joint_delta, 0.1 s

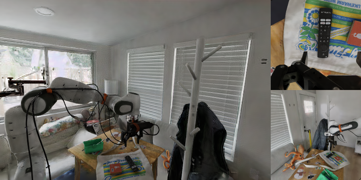R joints -12 -6 -5 -118 1 112 -91, 502 -155 148, 0 0 -100, -96 29 0, 89. Camera -71 -740 629, 70 70 -14, 71 -71 4

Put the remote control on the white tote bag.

done
